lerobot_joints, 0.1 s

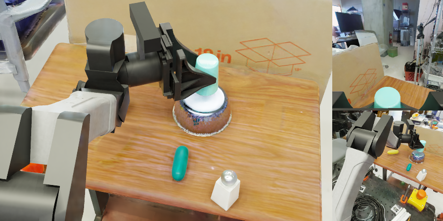R joints 8 142 101 41 66 0, 613 -72 112, 53 -85 0, -85 -53 -1, 41. Camera 80 -147 639, 62 17 -77, 27 -96 0
{"j1.pos": 7.8, "j2.pos": 142.3, "j3.pos": 101.4, "j4.pos": 40.9, "j5.pos": 65.5, "j6.pos": 0.4, "grip.pos": 55}

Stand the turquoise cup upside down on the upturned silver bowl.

{"j1.pos": 7.8, "j2.pos": 143.0, "j3.pos": 100.9, "j4.pos": 41.4, "j5.pos": 65.2, "j6.pos": 0.1, "grip.pos": 47}
